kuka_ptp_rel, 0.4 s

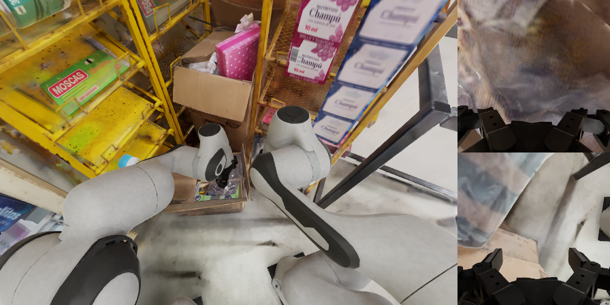R joints 1 -42 1 -154 0 112 45, 325 -222 314, -1 -1 -100, -100 -2 1, 85. L joints 28 21 -64 -127 10 136 -129, 428 -113 174, -12 -17 -98, 68 -73 5, 72. Camera 93 16 952, 50 -18 -84, -34 -94 0

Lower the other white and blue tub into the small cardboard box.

R: GRIP(85.0)
L: PTP_REL {A1 14.49, A2 -20.20, A3 -10.51, A4 1.96, A5 -19.36, A6 -10.55, A7 14.61}
L: GRIP(72.4)
